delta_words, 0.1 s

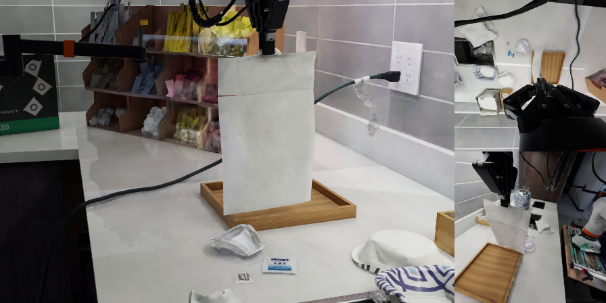R 68 64 931, 5 100 4, -33 -2 94, 9. Camera 395, 0 26 97, 100 0 0

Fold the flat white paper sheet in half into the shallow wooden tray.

R right 35 up 6 away 20 tipnear 1 tipright 1 close 9
